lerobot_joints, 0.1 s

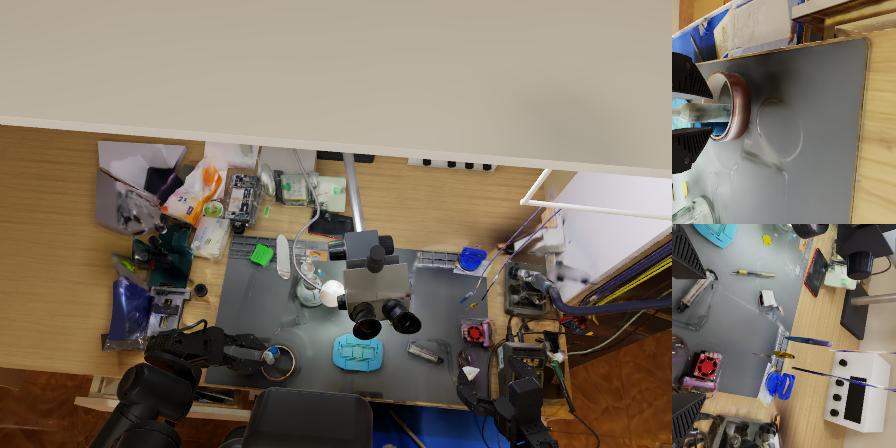R joints 65 -14 -51 -159 -36 42 27, 274 -341 176, 74 24 -63, 33 -94 2, 101. L joints 26 38 1 -141 164 -35 73, 268 147 62, 8 -69 -72, 99 11 1, 28. Camera 47 -31 1275, 43 2 -90, 9 -100 2
{"right_j1.pos": 65.2, "right_j2.pos": -14.4, "right_j3.pos": -50.8, "right_j4.pos": -159.1, "right_j5.pos": -35.9, "right_j6.pos": 42.0, "right_j7.pos": 27.4, "right_grip.pos": 94, "left_j1.pos": 25.7, "left_j2.pos": 37.5, "left_j3.pos": 0.8, "left_j4.pos": -141.2, "left_j5.pos": 164.3, "left_j6.pos": -35.3, "left_j7.pos": 73.5, "left_grip.pos": 26}

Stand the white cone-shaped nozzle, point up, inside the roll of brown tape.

{"right_j1.pos": 57.5, "right_j2.pos": -25.4, "right_j3.pos": -57.5, "right_j4.pos": -159.1, "right_j5.pos": -52.0, "right_j6.pos": 62.5, "right_j7.pos": 17.8, "right_grip.pos": 70, "left_j1.pos": 28.5, "left_j2.pos": 38.2, "left_j3.pos": 8.8, "left_j4.pos": -144.4, "left_j5.pos": 167.0, "left_j6.pos": -35.7, "left_j7.pos": 77.0, "left_grip.pos": 26}
